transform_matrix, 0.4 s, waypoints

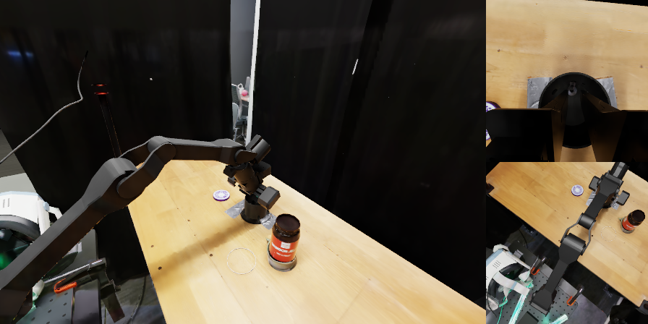R 602 109 63, 50 9 -86, 18 -98 0, 15. Camera 248 -321 485, 49 74 -46, 85 -53 4
matrix: 0.846 0.179 0.502 0.602 0.155 -0.984 0.089 0.109 0.510 0.003 -0.860 0.063; gripper: 0.015

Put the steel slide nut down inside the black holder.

matrix: 0.846 0.179 0.501 0.593 0.156 -0.984 0.089 0.108 0.509 0.003 -0.861 0.088; gripper: 0.016
